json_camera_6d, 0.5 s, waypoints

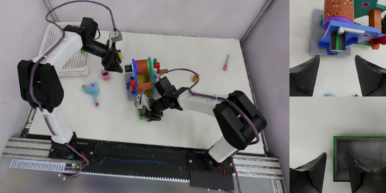R 12 92 856, -71 42 57, -15 -88 46, 40. L -112 -144 811, 84 25 48, 18 70 -69, 67. Camera 829, 1 -46 -89
{"right": {"position": [0.012, 0.092, 0.856], "rotation": [-0.690, -0.236, -0.684, -0.151, -0.877, 0.456], "gripper": 0.040}, "left": {"position": [-0.112, -0.144, 0.811], "rotation": [0.506, -0.667, -0.547, 0.183, 0.703, -0.688], "gripper": 0.067}}

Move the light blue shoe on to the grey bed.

{"right": {"position": [0.058, 0.067, 0.820], "rotation": [-0.693, -0.231, -0.683, -0.150, -0.880, 0.450], "gripper": 0.040}, "left": {"position": [-0.112, -0.144, 0.811], "rotation": [0.507, -0.666, -0.547, 0.183, 0.703, -0.687], "gripper": 0.068}}
